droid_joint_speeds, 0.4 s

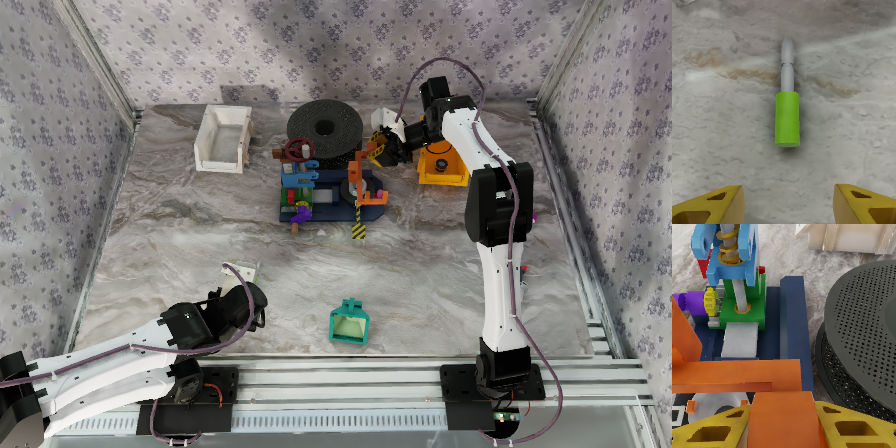R joints 9 136 121 -56 -58 -72, 486 -81 140, 3 86 -51, 100 -1 5, 20. L joints -57 45 16 -32 -30 -35, 172 201 50, 65 -6 -76, -19 -98 -8, 35. Camera -161 -6 947, 49 1 -87, -1 -100 -1

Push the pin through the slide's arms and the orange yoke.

[0.05, 0.14, 0.24, -0.06, 0.01, 0.05, 0.94, 0.00, 0.00, 0.00, 0.00, 0.00, 0.00, 0.64]
